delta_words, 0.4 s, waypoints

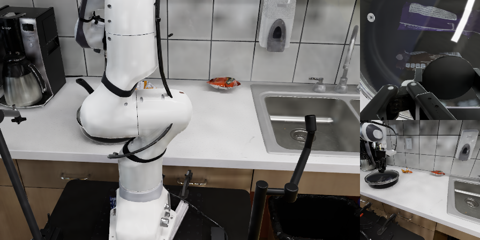R -245 642 1186, -15 99 -5, 31 0 -95, 59. Camera 950, 0 52 85, 100 -1 0

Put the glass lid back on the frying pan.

R left 1 down 1 away 1 tipaway 0 open 29
